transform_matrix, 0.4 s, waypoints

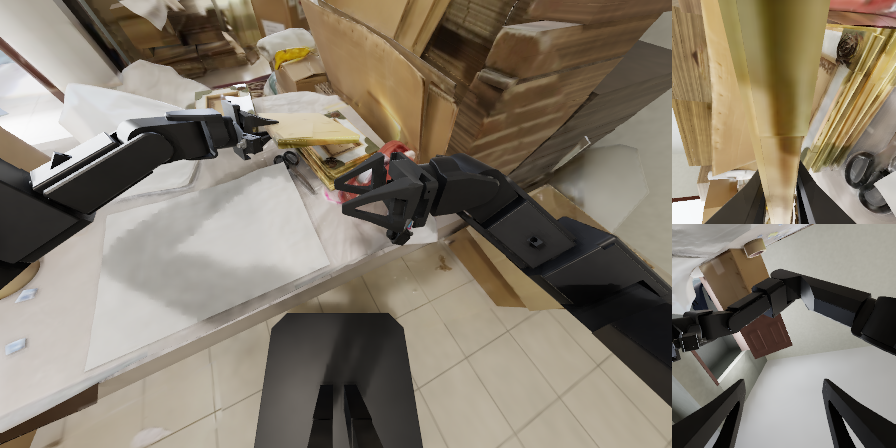R 376 6 243, -16 99 0, -93 -15 34, 59. L 630 163 172, 60 -75 -28, -34 7 -94, 20. Base. Camera 217 24 438, 50 -1 -86, 0 -100 2
right matrix: -0.337 -0.928 -0.159 0.376 -0.053 -0.150 0.987 0.006 -0.940 0.341 0.001 0.243; gripper: 0.059
left matrix: -0.722 -0.339 0.603 0.630 -0.659 0.071 -0.749 0.163 0.211 -0.938 -0.275 0.172; gripper: 0.020
base: 0.000 0.000 0.000

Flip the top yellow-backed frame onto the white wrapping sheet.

right matrix: -0.338 -0.928 -0.160 0.376 -0.054 -0.151 0.987 0.006 -0.940 0.342 0.001 0.243; gripper: 0.060
left matrix: -0.644 -0.646 0.411 0.602 -0.508 -0.041 -0.860 0.209 0.572 -0.762 -0.302 0.198; gripper: 0.006
